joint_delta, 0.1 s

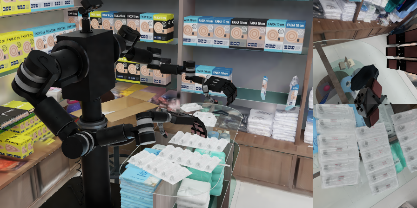R joints 140 -86 -106 -60 73 60 -59, 533 -101 118, -46 71 -53, 85 18 -49, 117, tips -37 84 168, 70 208 225, 69 236 200, 63 257 170. L joints 35 33 140 64 20 24 114, 652 616 81, 23 -72 -66, -94 -34 4, 65, tips -24 -98 158, -17 -162 173, -24 -186 151, -25 -204 122. Camera 995 -1610 873, -32 88 -34, 94 35 0

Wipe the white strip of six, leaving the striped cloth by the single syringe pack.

R492515506471501514513500t500500500i500500500m500500500r500500500 L500500500500500500500499t500500500i501500500m500500500r500500500
